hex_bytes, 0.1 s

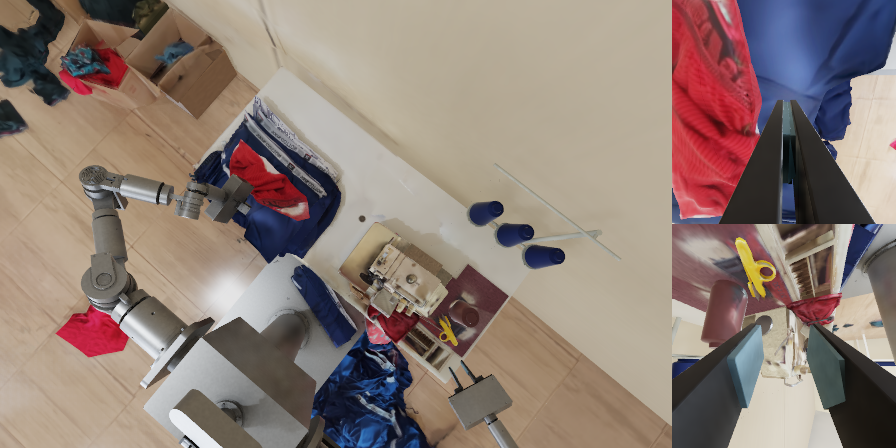R 381 1159 -326, -34 65 68, -89 1 -46, 34. L -310 1233 201, 24 97 -2, -61 14 -78, 0. Camera 1308, 0 99 11, 100 0 0

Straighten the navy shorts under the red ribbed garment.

8008008008008008009868098128177D77F17F3FFF
